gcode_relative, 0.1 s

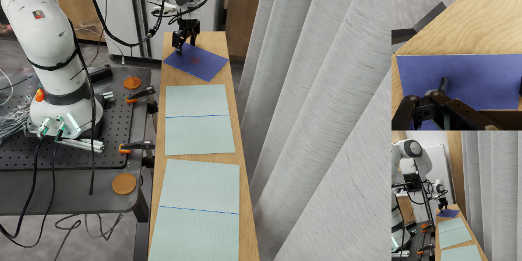R 331 358 25, -7 -8 -99, 60 80 -11, 87. Camera 340 -615 748, 2 62 -79, 100 -3 0

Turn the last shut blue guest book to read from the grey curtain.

G91 G1 X-1.9 Y-2.0 Z0.0 A-0.1 B0.1 C0.7 S87.0
